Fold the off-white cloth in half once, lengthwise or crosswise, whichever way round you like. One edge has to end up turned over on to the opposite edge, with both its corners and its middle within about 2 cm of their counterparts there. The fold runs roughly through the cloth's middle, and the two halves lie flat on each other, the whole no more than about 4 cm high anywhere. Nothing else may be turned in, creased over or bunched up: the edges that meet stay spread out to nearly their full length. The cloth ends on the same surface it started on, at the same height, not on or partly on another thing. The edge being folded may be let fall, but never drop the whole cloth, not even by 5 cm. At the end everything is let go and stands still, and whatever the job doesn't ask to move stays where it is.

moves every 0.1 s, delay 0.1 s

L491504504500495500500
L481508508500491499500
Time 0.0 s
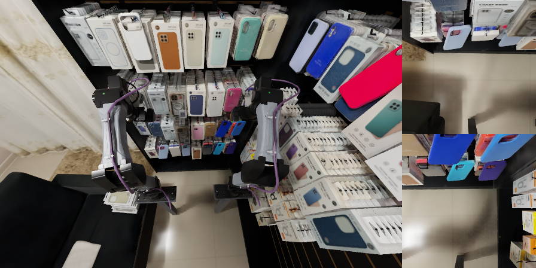C553 R558622368497588547600500506093 L431624361498588547600500505093

L469513513500485498500
L459515516501480498500
L464512515502483499500
L463511514502482499500
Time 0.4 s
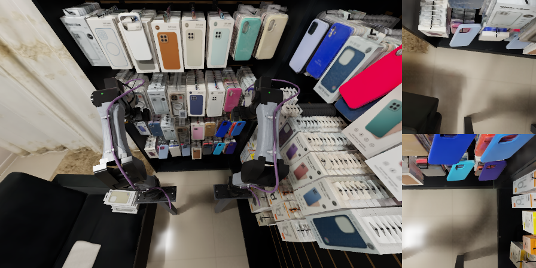C553 R558622368497588547600500506093 L423629363494589545598498518093

L460511513503481499500
L461512512503482499500
L459514509502481499500
L458514508503481500500
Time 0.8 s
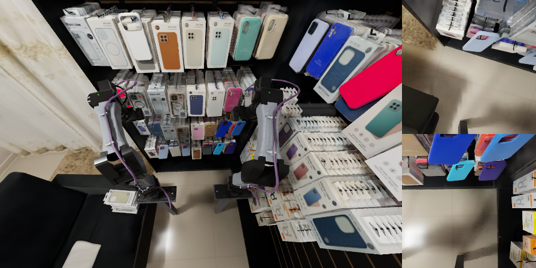C553 R558622368497588547600500506093 L412633366488589543594497534093

L459513506503481500500
L457515504503480500500
L455515502503480500500
L457514501503481500500
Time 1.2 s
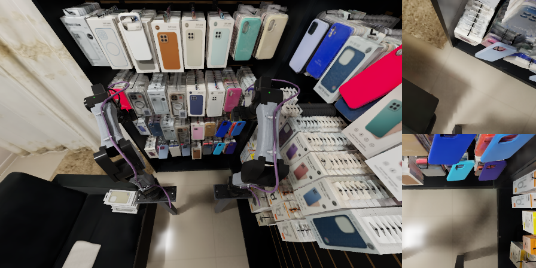C553 R558622368497588547600500506093 L401639366481589540586495550093

L456515499503481500500
L456516497503480500500
L457516495503481500500
L456517492503480500500
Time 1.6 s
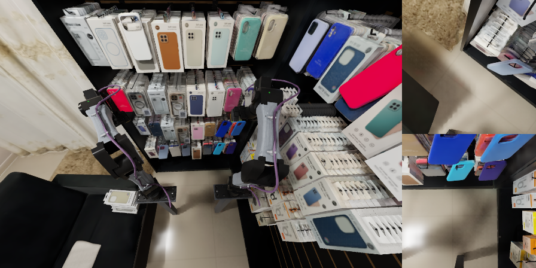C553 R558622368497588547600500506093 L388644365475590537575494566093

L456518491503480501500
L457517490503481501500
L457518488503481501500
L457518485503481501500
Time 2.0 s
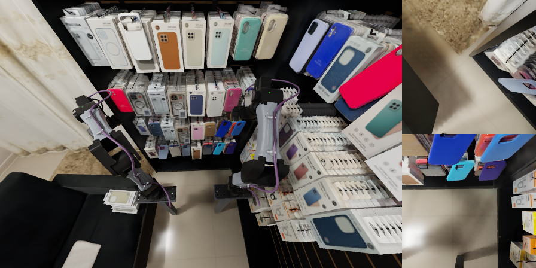C553 R558622368497588547600500506093 L377650361470590533562493578093

L458518484503481501500
L458519482503480501500
L459519480503480501500
L460519479503480501500
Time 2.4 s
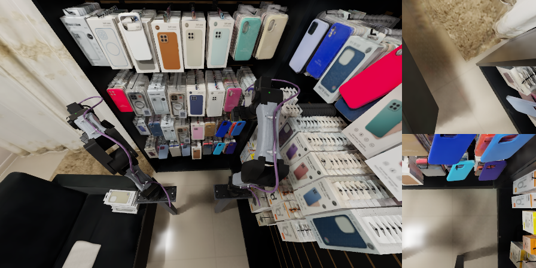C553 R558622368497588547600500506093 L365656355465589528547491588093

L461520476502480501494
L462520475502480502494
L463521473502481502500
L464521471502481502492
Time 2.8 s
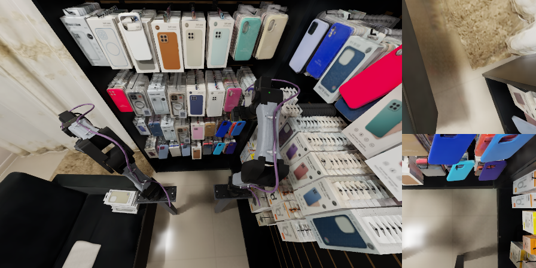C553 R558622368497588547600500506093 L355663348461589522529490595088

L465520469503480502492
L466520468503480502500
L468521467503480502493
L469522466502481502493
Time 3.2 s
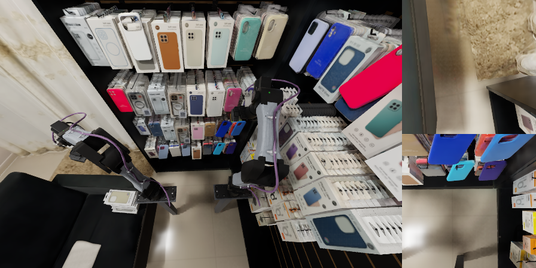C553 R558622368497588547600500506093 L346669338458589516511488599079

L470522465502481502500
L472522463502480502492
L474522462502480502492
L476522460502480502500
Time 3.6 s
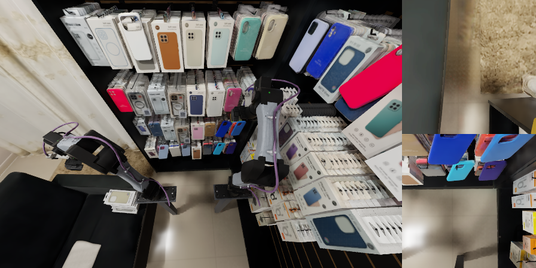C553 R558622368497588547600500506093 L339676327456589509493486599069

L481515472501486502500
L483515471501486503493
L484517469501485503493
L482521460501482502500
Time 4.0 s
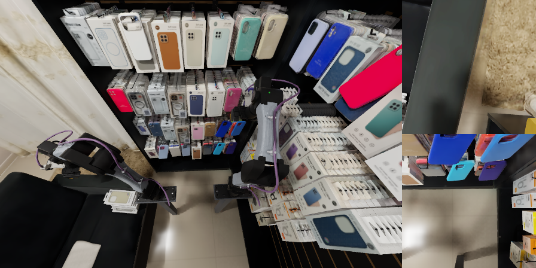C553 R558622368497588547600500506093 L334681318454589504479485597063

L485518467501485502500
L487518467501485502492
L489517466501484502492
L487521459501482502500
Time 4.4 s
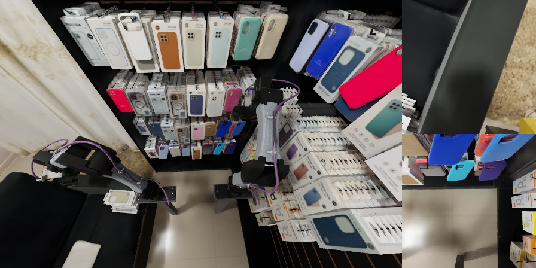C553 R558622368497588547600500506093 L331686308454589499466483592056

L490517466500485502500
L492518466500485502493
L493518465500485503493
L493521457501482503500
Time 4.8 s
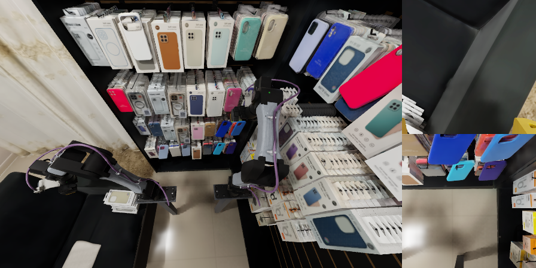C553 R558622368497588547600500506093 L329691299454588494454482587049

L495518464500485502500
L496518464500485502492
L496517464500485503492
L498521457501482502500
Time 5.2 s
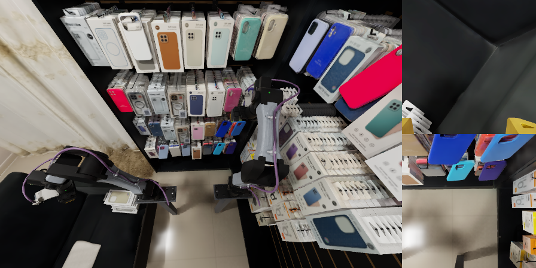C553 R558622368497588547600500506093 L328696288454588488442480579042

L499518464500485502500
L501518464500485502493
L502518464500484502493
L503521457500482503500
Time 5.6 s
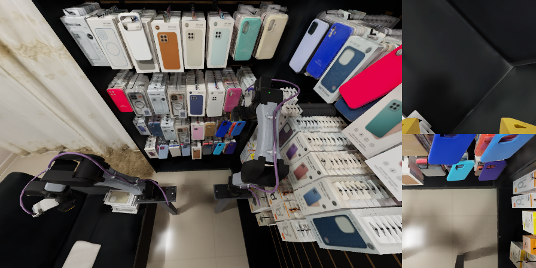C553 R558622368497588547600500506093 L329701278455588483432479570035

L503518464499485502500
L506518464499485502492
L506517464500484503492
L509521457500482503500
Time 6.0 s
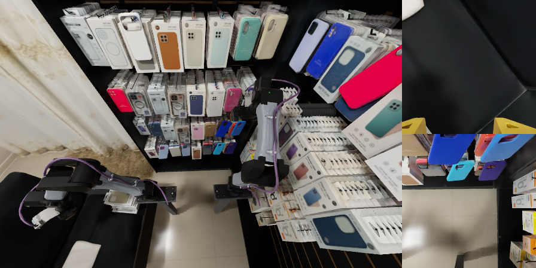C553 R558622368497588547600500506093 L330706268457588478423478560029

L508518464500485502500
L510518465499485501493
L511517465499484502493
L515520459499482503500
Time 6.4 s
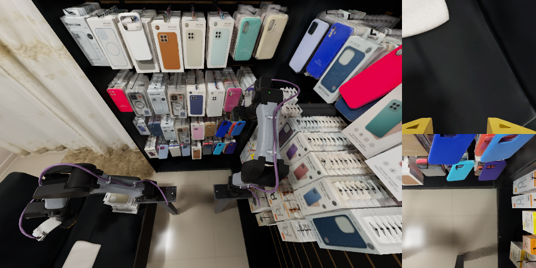C553 R558622368497588547600500506093 L333711258460587473416476548022

L514518466499485502500
L515517466499485502500
L514516466499484503500
L517518463499483503500
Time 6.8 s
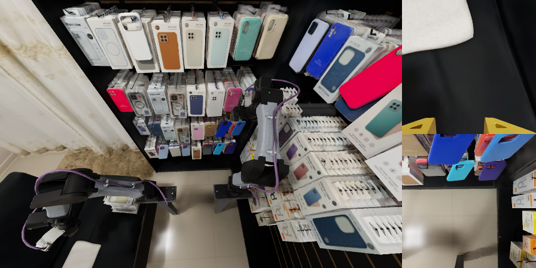C553 R558622368497588547600500506093 L338716249462587468410474536020

L516517468499485501500
L516515473499487501500
L513512478499489502500
L513511479499489502500
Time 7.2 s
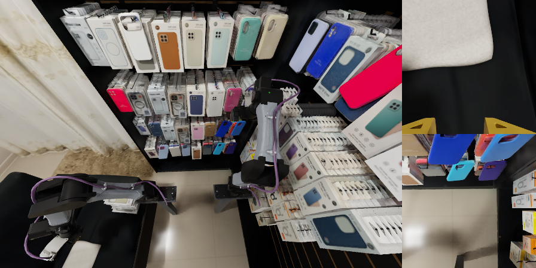C553 R558622368497588547600500506093 L342720240465587464407473524020

L514512480499490501500
L512511482498491500500
L511510485498492500500
L510509486498493500500
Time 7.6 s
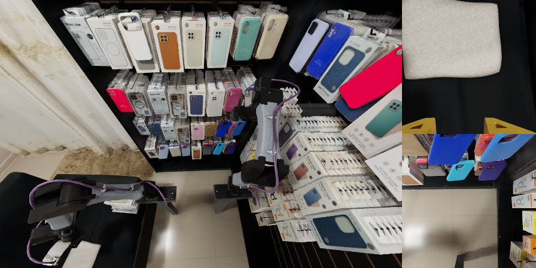C553 R558622368497588547600500506093 L345722236467586462406471517020

L510509486499493500500
L511509486499493500500
L511509486499493500500
L509508489499494499500
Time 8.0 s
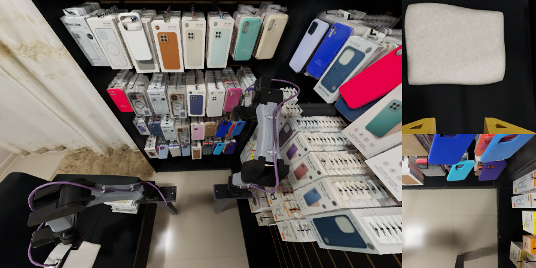C553 R558622368497588547600500506093 L346723234467586461405470514020

L507507492499495499500
L506506493499496499500
L506506494498497499500
L506506494498497499500
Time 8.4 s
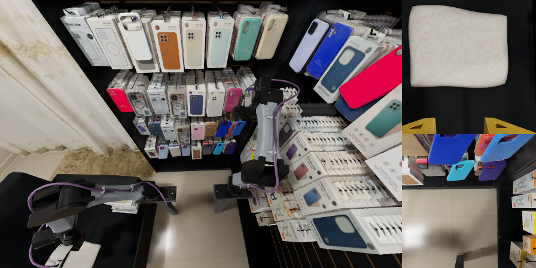C553 R558622368497588547600500506093 L347723233468586460405470512020

L506506494498497499500
L506505495499497499500
L504503496
L502500497
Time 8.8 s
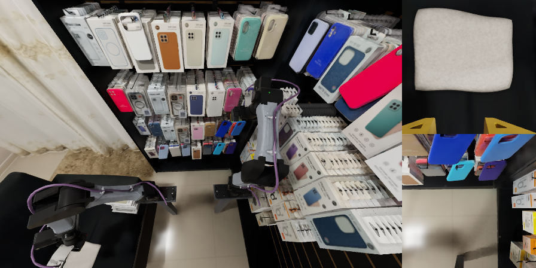C553 R558622368497588547600500506093 L348725232470586459405471510020

L500500499
hold
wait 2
L491510499
L483519498500501501500
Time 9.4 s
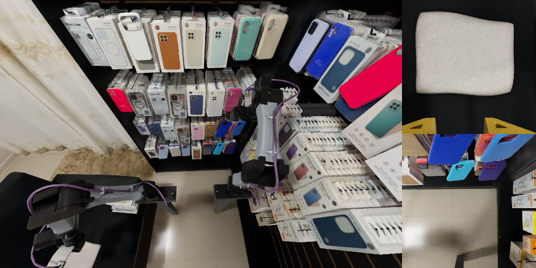C553 R558622368497588547600500506093 L348725231470586458405471509020

L473527496500502501500
L464526494500503503500
L460519494499503505500
L459518495499503506500
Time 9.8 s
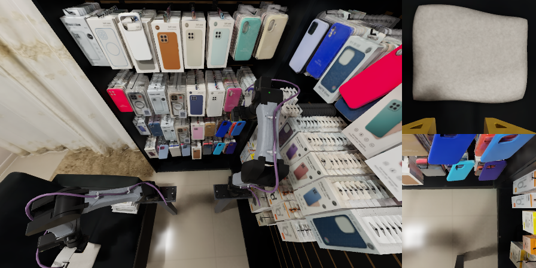C553 R558622368497588547600500506093 L344736229472587459404473509020

L459521498499504505500
L458523500500504505500
L458525501500505504500
L458525502501505504500
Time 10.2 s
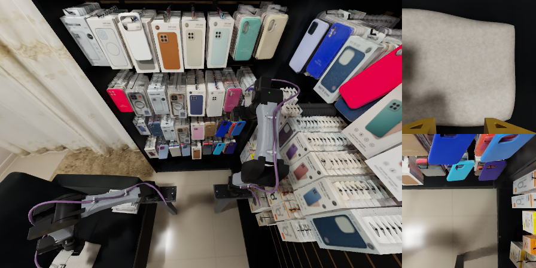C553 R558622368497588547600500506093 L335746226469585458405471510020

L459525502501505504500
L462527504502505503500
L464530506503505502500
L466530507503505501500
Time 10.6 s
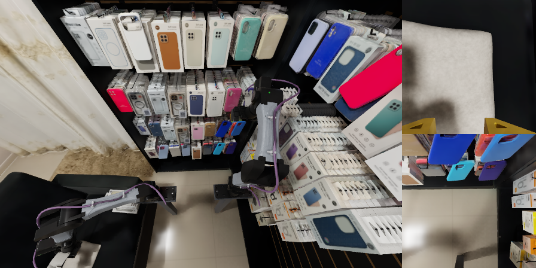C553 R558622368497588547600500506093 L323755223465583457407466512020

L467531509504506500500
L467533510504506500500
L473527511504506499500
L484522514504505498500
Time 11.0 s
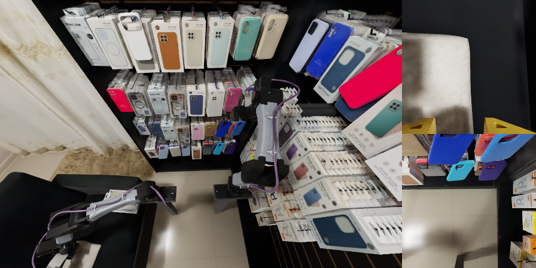C553 R558622368497588547600500506093 L313765220461581456408463514020

L492518515505505497500
L493516514504504498500
L492516513504504499500
L493512514504504499500
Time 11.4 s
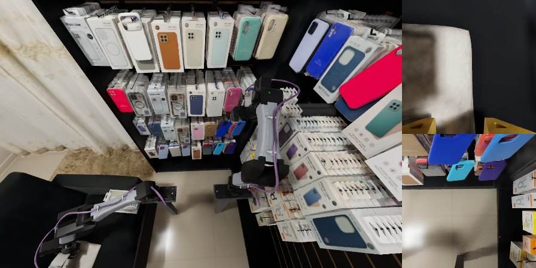C553 R558622368497588547600500506093 L312771221462582457408464514020

L494507514504504499500
L501508516503504495500
L505510518503504492500
L510511519502504487508
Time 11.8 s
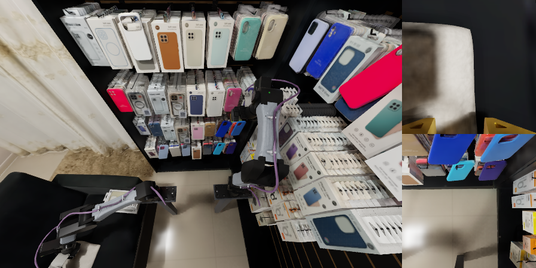C553 R558622368497588547600500506093 L311772220461582457408464514020

L514512519502504485508
L517513519501504484505
L519514517501503484507
L520513516501504483507
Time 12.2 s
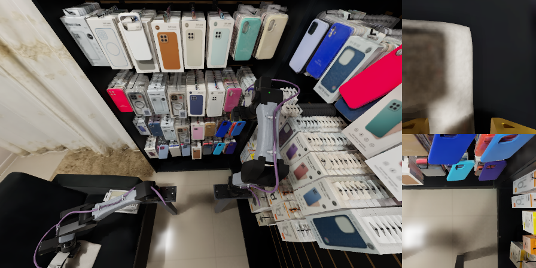C553 R558622368497588547600500506093 L312772222466583457406469514029

L521513516501504483500
L523514516501504482500
L522514516501504483500
L519513515502504485500
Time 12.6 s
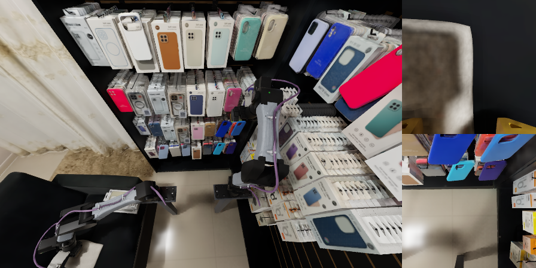C553 R558622368497588547600500506093 L314772222473585455404476514033

L516513515502504488500
L514513514502504489500
L512512514502505490500
L512512514502505491500
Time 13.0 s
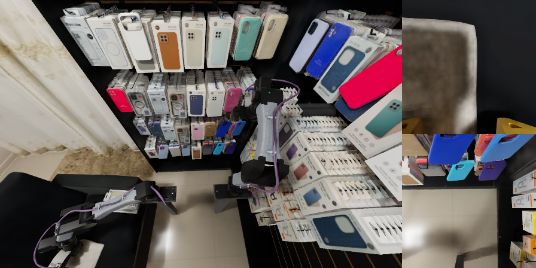C553 R558622368497588547600500506093 L316772223476586455403480514033

L511511514502505491500
L511511513502504492500
L510511512503503493500
L509510510503502495500
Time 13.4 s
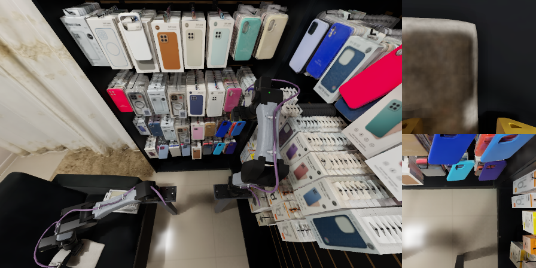C553 R558622368497588547600500506093 L316773224478586455403484516033

L508510508503501496500
L508509507503501497500
L508509506503500497500
L507509506503500498500
